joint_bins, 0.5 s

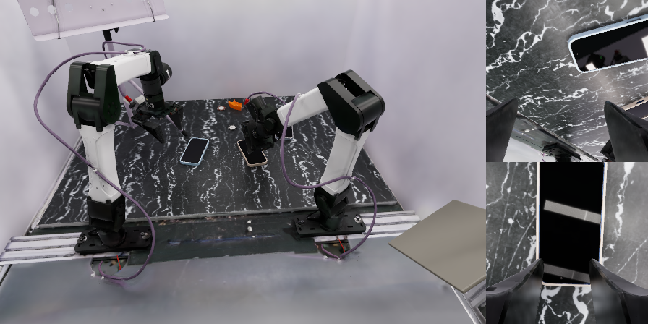R joints 35 87 43 -4 13 15, 315 -123 57, 66 18 -73, 25 -97 -1, 46. L joints -18 108 97 -78 0 -74, 321 167 137, -1 0 -100, 83 -56 -1, 84. Camera -503 -10 719, 75 -6 -66, -9 -100 0

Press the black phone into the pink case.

126 135 141 122 127 127 137 128 128 128 128 128 128 254
